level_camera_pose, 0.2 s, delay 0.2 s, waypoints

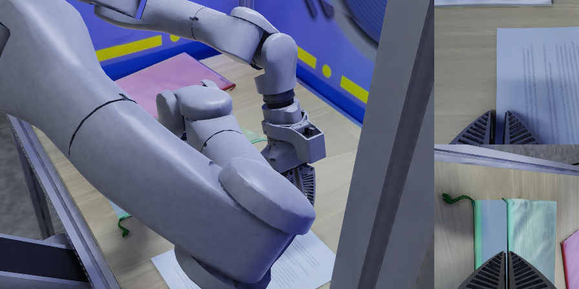R -129 698 809, -26 81 52, -36 -58 73, 2. L 167 766 761, 22 94 -27, -86 5 -51, 15. Camera 788, 0 61 79, 100 0 0
R468675452474581552464442573002 L542692440522594473414505449015

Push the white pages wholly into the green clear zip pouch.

R468675452474581552464441572000 L542692440522594473414505449008
